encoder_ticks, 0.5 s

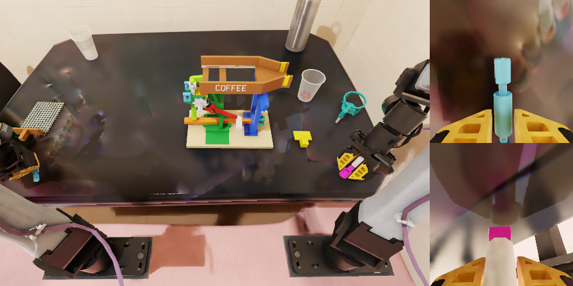R joints -31 104 60 -72 -11 22, 185 -324 39, -28 38 -88, -82 -57 1, 19. L joints 59 99 56 -44 22 28, 205 469 37, 35 -15 -92, 45 -84 30, 13. Camera -81 11 547, 57 -1 -82, -1 -100 0
1696,3236,2729,1231,1924,2295,19,2720,3170,2683,1552,2301,2365,13

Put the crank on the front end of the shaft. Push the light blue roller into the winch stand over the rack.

1694,3214,2748,1200,1921,2291,0,2721,3146,2703,1522,2302,2365,0
